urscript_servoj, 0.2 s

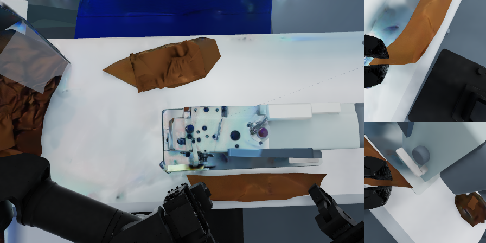R joints 61 -33 -29 -145 -95 27 -50, 231 -360 92, 48 -10 -87, -57 -79 -22, 9. L joints -63 28 -106 -134 -41 49 -81, 229 -36 99, 6 -15 -99, -44 88 -16, 8. Camera 321 20 862, 11 -3 -99, 0 -100 3
servoj([1.0615, -0.5740, -0.5026, -2.5241, -1.6607, 0.4733, -0.8752]) # right
rq_move(231) # right
servoj([-1.1023, 0.4833, -1.8501, -2.3443, -0.7126, 0.8576, -1.4067]) # left
rq_move(232) # left

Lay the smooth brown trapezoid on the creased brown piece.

servoj([1.1134, -0.5540, -0.5733, -2.5641, -1.6822, 0.4807, -0.8303]) # right
rq_move(255) # right
servoj([-1.1202, 0.5081, -1.8158, -2.3869, -0.6858, 0.8433, -1.4187]) # left
rq_move(255) # left
